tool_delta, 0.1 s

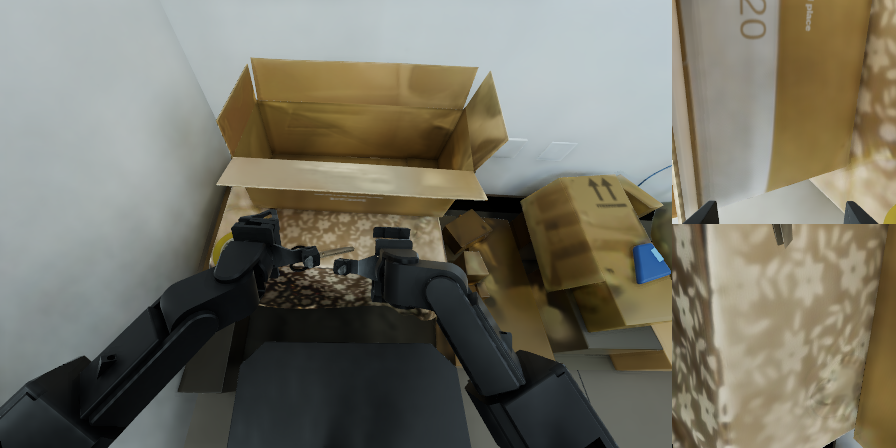R 98 535 218, 0 84 54, 3 -54 84, 94. L -124 451 252, 10 49 87, 0 87 -49, 51. Base. Camera 653, -1 87 49, 100 1 0

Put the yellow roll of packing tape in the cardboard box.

R500500500500500500501 L487516494492486496501 B500500500
